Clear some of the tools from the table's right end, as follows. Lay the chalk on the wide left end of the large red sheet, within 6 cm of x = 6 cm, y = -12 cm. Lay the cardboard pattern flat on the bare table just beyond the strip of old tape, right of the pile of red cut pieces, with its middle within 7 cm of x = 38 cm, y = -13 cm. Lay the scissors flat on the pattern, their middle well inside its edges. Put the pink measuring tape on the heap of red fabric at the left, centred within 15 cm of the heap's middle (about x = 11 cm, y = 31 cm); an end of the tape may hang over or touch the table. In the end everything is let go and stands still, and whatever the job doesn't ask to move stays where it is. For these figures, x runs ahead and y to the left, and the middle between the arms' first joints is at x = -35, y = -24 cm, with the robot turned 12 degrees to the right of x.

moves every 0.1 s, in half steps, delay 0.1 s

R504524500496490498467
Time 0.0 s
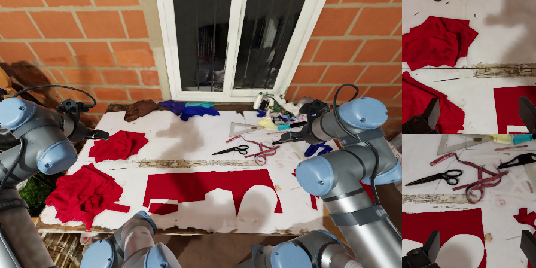C547 R592631358502588547600498499087 L390629363500587550600501498087

R510548497494480494467
R518592497487462491468
R522614495485450489484
R528640494481440487500
R530648494481436485500
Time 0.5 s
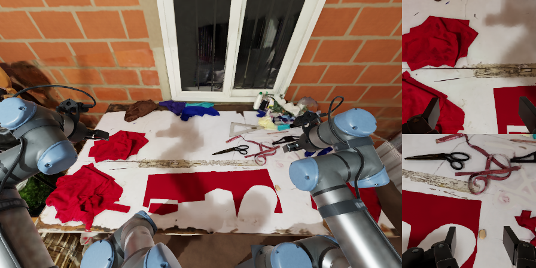C547 R595648357497592540597493524054 L390629363500587550600501498087

R532656494481434483500
R532656494479434485500
R532654492479434485500
R532654492479434485500
R532656492481432483500
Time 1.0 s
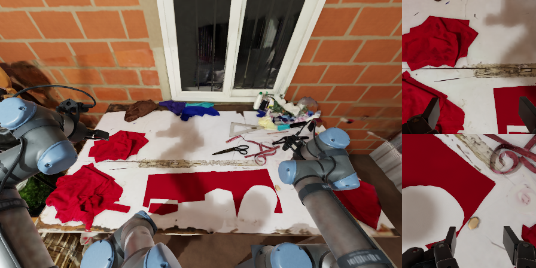C547 R602683356492597521571490570054 L390629363500587550600501498087

R532656494479434483500
R532646494481438485500
R530636494481442487500
R524606495485454491500
R518584495487464491500
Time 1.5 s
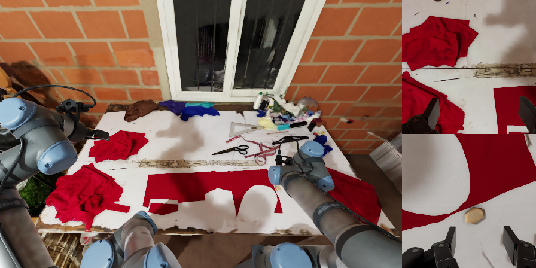C547 R609716354497600504528497596054 L390629363500587550600501498087

R510542497496482496500
R504520500498492498500
hold
hold
hold
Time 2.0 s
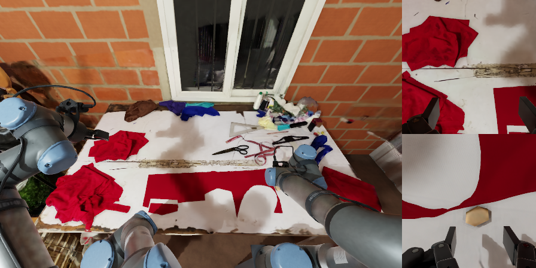C547 R611724354500600500516500599054 L390629363500587550600501498087

hold
R498520500500498500500
R496540498500494500500
R496554498
R498550498
R500540498
R500532498
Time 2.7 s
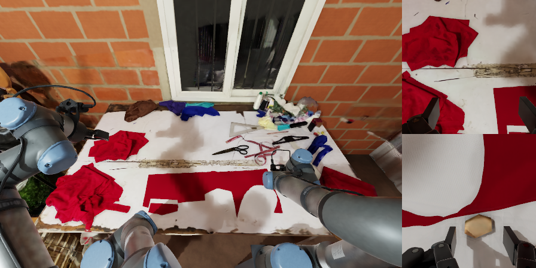C547 R610732354500600500514500599054 L390629363500587550600501498087

R500516500
R500508500
hold
hold
R500500498500500500460
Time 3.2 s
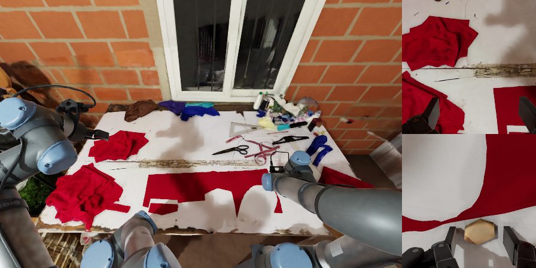C547 R610735354500600500514500599054 L390629363500587550600501498087

R500502498500500500460
R500502498500500500460
R500500500500500500462
R500500500500500500468
R500500500500500500468
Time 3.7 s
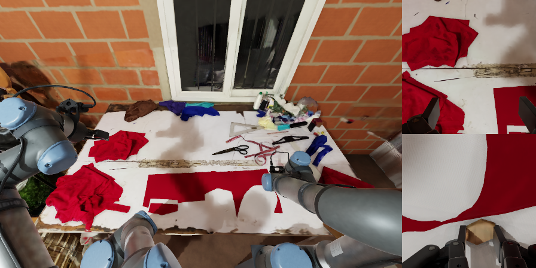C547 R610736354500600500514500599032 L390629363500587550600501498087

R500484500500500500468
R500466500
R500442500
R500432502
R500434502
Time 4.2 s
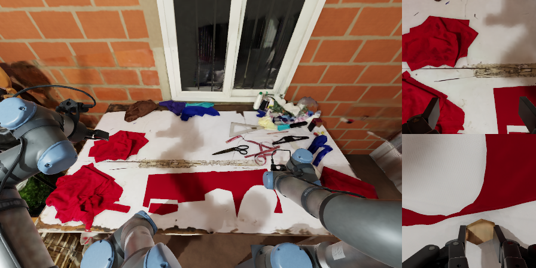C547 R610729353500600499514501599032 L390629363500587550600501498087

R500444502
R500470502
R500486502
hold
hold
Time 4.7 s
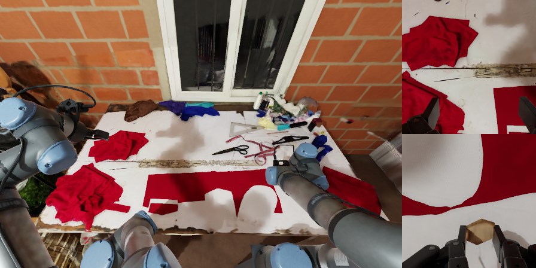C547 R610721353500600499513501599032 L390629363500587550600501498087

hold
R476498503
R450496503
R408496503
R384496501
R358496502
R348496503
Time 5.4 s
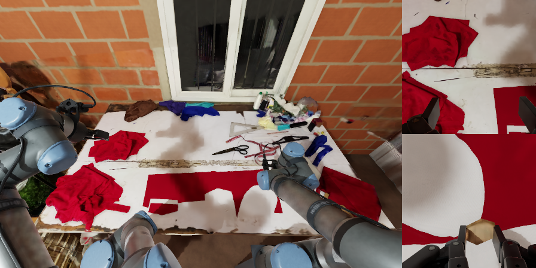C547 R593720354500600500513500599032 L390629363500587550600501498087

R342496503
R342496503
R342496503
R342494505
R342496503
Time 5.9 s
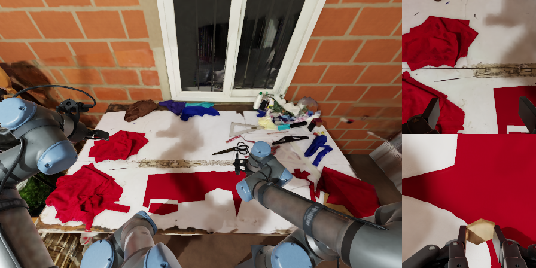C547 R558719355500600500513500599032 L390629363500587550600501498087

R342494503
R340496504
R342494505
R342496503
R342496503
